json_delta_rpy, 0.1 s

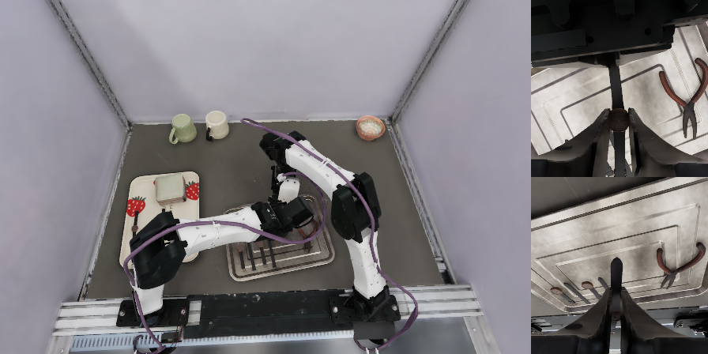R 320 -75 97, -1 -1 -100, -13 -99 1, 9. L 259 -67 103, 68 -14 -72, -24 -97 -3, 19. Camera -105 -2 918, 53 -2 -85, -2 -100 1

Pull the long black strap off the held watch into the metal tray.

{"right": {"position": {"x": 9.8, "y": 0.3, "z": 1.0}, "rotation": {"roll": 0.0, "pitch": -1.6, "yaw": -0.1}, "grip": 0.00}, "left": {"position": {"x": -11.2, "y": 1.3, "z": -4.9}, "rotation": {"roll": 0.6, "pitch": 1.1, "yaw": -0.6}, "grip": 0.00}}
